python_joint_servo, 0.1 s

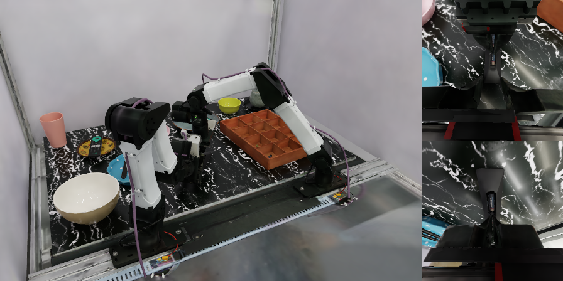R joints 47 131 107 -67 7 88, 287 23 32, 8 -10 -99, -66 -75 2, 1. L joints -47 86 12 46 -5 -3, 230 76 20, 66 -59 -47, -66 -75 1, 44. Camera -633 421 705, 78 -37 -51, -44 -90 0
right.servo_j([0.817, 2.285, 1.870, -1.173, 0.118, 1.536])
right.gripper.move(0.001)
left.servo_j([-0.825, 1.506, 0.210, 0.801, -0.086, -0.060])
left.gripper.move(0.044)

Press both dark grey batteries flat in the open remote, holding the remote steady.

right.servo_j([0.823, 2.308, 1.860, -1.168, 0.116, 1.533])
right.gripper.move(0.002)
left.gripper.move(0.030)
